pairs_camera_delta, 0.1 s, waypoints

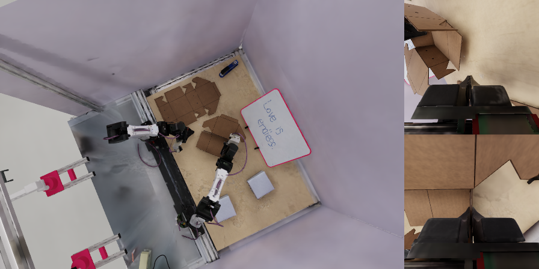R 161 87 1429, 21 -46 86, 93 36 -3, 3. L -64 -9 1454, 65 32 69, -73 2 68, 0. Camera 1490, 0 -9 -100

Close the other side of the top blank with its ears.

R: position x=-1 y=+2 z=+1 rotation rx=-0.7 ry=+0.1 rz=+0.3 grip=-3 | L: position x=+14 y=+4 z=+6 rotation rx=+1.8 ry=+6.7 rz=+3.5
